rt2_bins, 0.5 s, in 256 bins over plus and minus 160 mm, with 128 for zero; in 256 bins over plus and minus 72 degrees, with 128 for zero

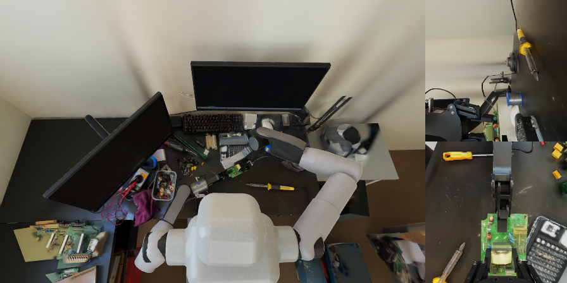R 349 -82 123, -11 24 -97, 91 41 0, 29. L 330 -43 99, 41 -91 0, 1 0 -100, 4. Camera 13 50 1192, 41 0 -91, -2 -100 -1

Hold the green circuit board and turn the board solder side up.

0 128 128 128 128 128 129 94 128 128 127 128 128 128 255
